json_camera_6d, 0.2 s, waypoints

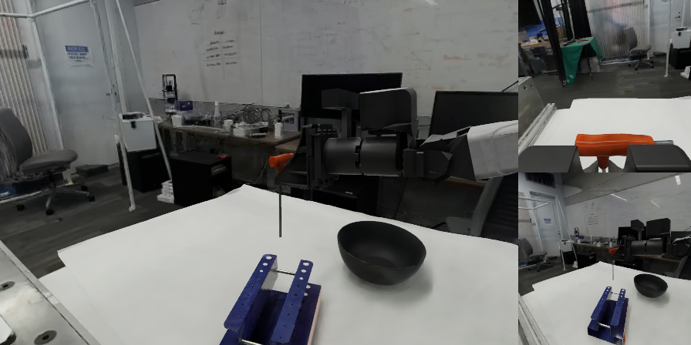R 41 15 560, -82 -3 57, 57 -12 82, 9. Camera 416, -2 -95 -32
{"arm": {"position": [0.041, 0.015, 0.560], "rotation": [-0.042, -0.992, -0.117, 0.565, -0.120, 0.816], "gripper": 0.009}}

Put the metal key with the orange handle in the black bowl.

{"arm": {"position": [0.145, 0.010, 0.594], "rotation": [-0.415, -0.901, 0.128, 0.621, -0.177, 0.764], "gripper": 0.000}}
